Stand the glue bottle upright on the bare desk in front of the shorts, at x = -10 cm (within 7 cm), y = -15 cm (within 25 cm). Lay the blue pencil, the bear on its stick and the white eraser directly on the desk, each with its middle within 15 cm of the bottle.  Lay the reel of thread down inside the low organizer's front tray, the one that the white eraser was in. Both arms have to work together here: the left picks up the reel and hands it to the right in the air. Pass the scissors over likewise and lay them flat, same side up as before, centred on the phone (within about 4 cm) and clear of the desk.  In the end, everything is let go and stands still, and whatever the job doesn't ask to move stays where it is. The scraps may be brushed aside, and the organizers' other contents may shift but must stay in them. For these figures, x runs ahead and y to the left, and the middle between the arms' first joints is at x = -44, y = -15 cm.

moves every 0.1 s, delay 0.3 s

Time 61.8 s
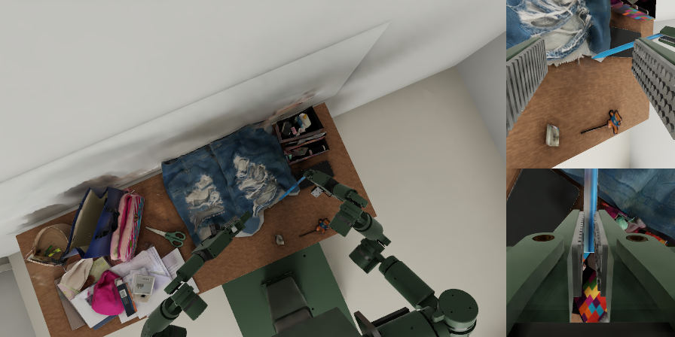C585 R552833267476595522426468559006e605808214 L492813237553568551566430527055e418803144

R508510472492506500500e502507488
R505505485496503500500e502504493
R502502494e501502497
hold
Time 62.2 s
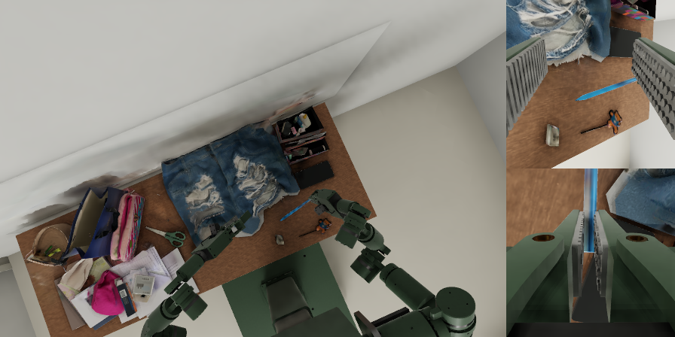C585 R557840249478597509436479574006e607813207 L492813237553568551566430527055e418803144

hold
hold
hold
R500505498497503501490
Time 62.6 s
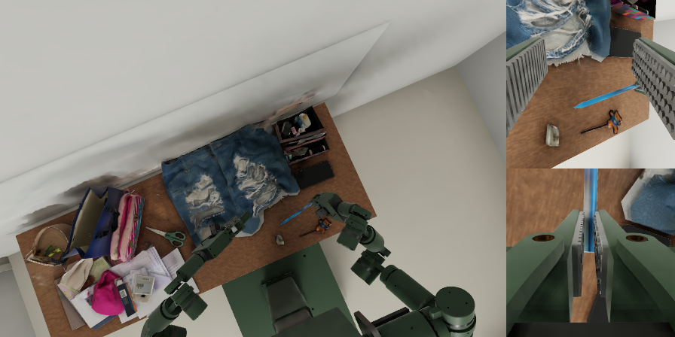C585 R557841248478597507437480575006e607814205 L492813237553568551566430527055e418803144

R500510496494505502494
R500511495494505503494
R501511495494505503494
R501512495494505502494
R500512495494505502494
R500511495494504502494
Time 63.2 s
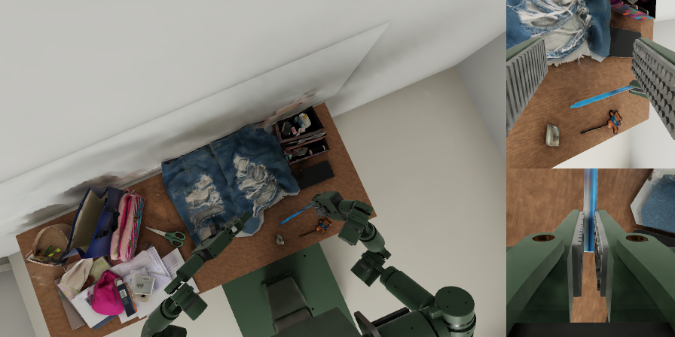C585 R557845246475597501443484581006e608815203 L492813237553568551566430527055e418803144

R501511495494505502494
R501511495494505503494
R500511495494505503494
R500511495494505502494
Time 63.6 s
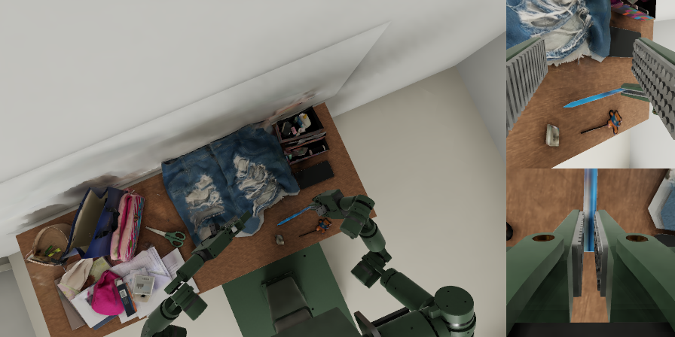C585 R557850244472596494450490586006e609816201 L492813237553568551566430527055e418803144

R500511495494504502494
R501511495495504502494
R501510495495505502494
R500508497496503501494
